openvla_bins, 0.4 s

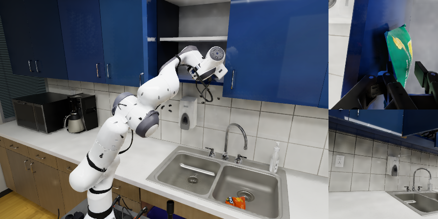R 270 -224 1253, 10 8 99, 4 -100 8, 38. Camera 837, 0 -96 -29

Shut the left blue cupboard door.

126 133 108 129 127 128 156
